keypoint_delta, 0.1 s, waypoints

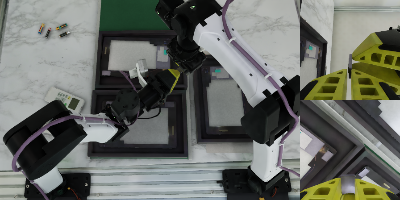R 78 694 321, 0 100 -1, 64 -1 -77, 15. L 59 705 302, 76 2 65, 2 -100 1, 3. Camera 856, -2 95 30, 100 3 0

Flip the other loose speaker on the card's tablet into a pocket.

R500500501504499493495499504 L499499501503484498502518497
